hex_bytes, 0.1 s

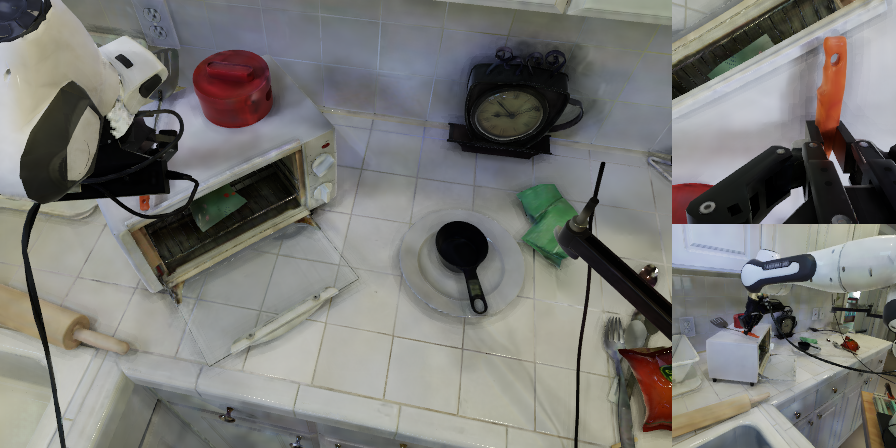R -282 564 482, -4 95 32, -100 -1 -9, 15. Camera 792, -1 83 56, 100 2 0

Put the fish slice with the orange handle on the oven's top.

80480080580880280AFFF
